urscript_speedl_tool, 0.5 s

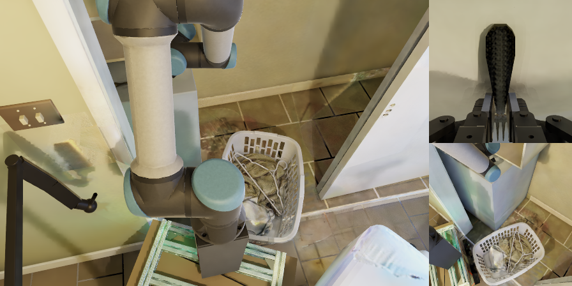R -287 810 821, -69 72 -5, 8 0 -100, 10. Camera 1645, 0 83 56, 100 0 0

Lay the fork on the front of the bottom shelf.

speedl(in_tool([-0.026, 0.004, -0.044, 0.04, 0.00, 0.05]), a=5)
rq_move(255)
